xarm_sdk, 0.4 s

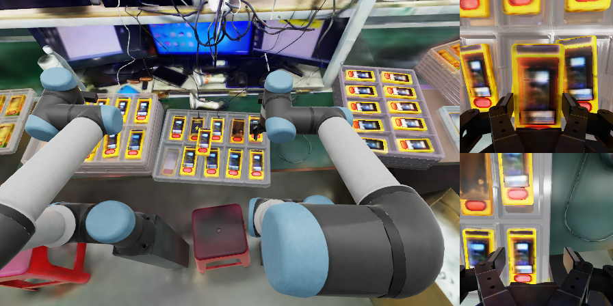R 315 -187 142, 0 0 -100, -9 -100 0, 68. L 326 470 170, 1 21 -98, -1 -98 -21, 55. Camera -171 -40 925, 48 -1 -88, -3 -100 0
right.set_servo_cartesian([315.2, -187.3, 142.2, 179.7, 0.0, -5.1])
right.set_gripper_position(681)
left.set_servo_cartesian([325.8, 469.7, 170.0, -167.7, -0.3, -0.8])
left.set_gripper_position(551)

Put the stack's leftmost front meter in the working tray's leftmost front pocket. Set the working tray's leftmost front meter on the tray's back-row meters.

right.set_servo_cartesian([315.1, -187.3, 142.2, 179.7, 0.0, -5.1])
right.set_gripper_position(680)
left.set_servo_cartesian([304.1, 304.5, 168.2, -169.2, 0.1, -3.4])
left.set_gripper_position(440)
